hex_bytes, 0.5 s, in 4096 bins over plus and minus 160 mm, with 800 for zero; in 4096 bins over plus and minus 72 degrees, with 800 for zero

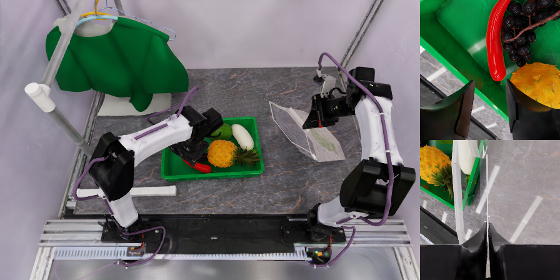R 291 729 474, -54 75 37, 83 40 40, 1. L -79 838 410, -25 95 17, 53 -1 85, 40. Camera 942, -3 87 50, 100 3 0

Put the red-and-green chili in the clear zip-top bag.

800800800800800800FFF777817AD08007FE80082F
